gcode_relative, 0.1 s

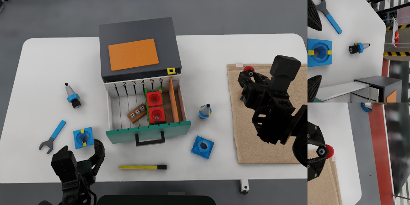R 543 -296 192, 80 -12 -58, -18 -98 -5, 21. L 366 240 77, 81 20 -54, 24 -97 0, 85. Camera 174 -3 850, 39 1 -92, 0 -100 -1

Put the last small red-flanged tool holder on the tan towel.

T1 G91 G1 X1.4 Y-8.4 Z-3.6 A-0.5 B-1.5 C-0.8 S0.0
T2 G91 G1 X0.0 Y0.0 Z0.0 A0.0 B0.0 C0.0 S84.4
